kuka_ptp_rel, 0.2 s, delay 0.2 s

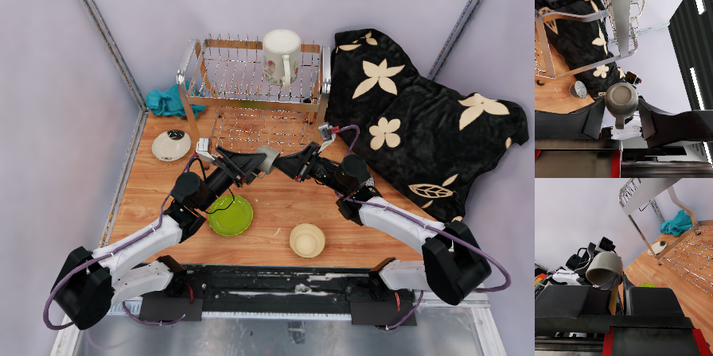R joints 35 73 38 47 -27 46, 267 2 287, 47 87 17, 71 -25 -66, 7. L joints -37 59 28 42 7 -79, 255 43 307, 71 -68 19, -28 -2 96, 64. Camera -178 7 942, 51 2 -86, 2 -100 -2

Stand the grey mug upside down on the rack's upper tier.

R: PTP_REL {A1 0.01, A2 -0.09, A3 0.16, A4 -0.22, A5 0.07, A6 0.40}
R: GRIP(28.0)
L: PTP_REL {A1 0.07, A2 -0.03, A3 -0.01, A4 -0.21, A5 0.16, A6 0.46}
L: GRIP(23.1)
